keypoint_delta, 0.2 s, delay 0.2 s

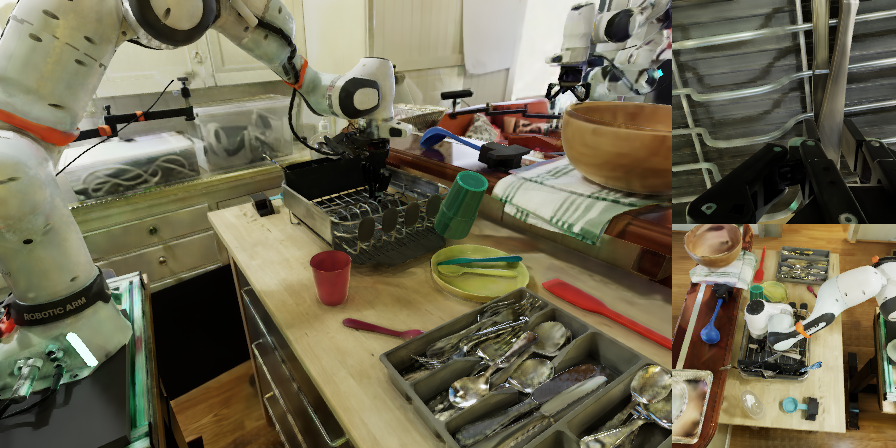R 88 362 889, -1 100 -1, -37 0 93, 20. Camera 428, -2 44 90, 100 5 0

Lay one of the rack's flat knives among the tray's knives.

R506497503493500519507500483
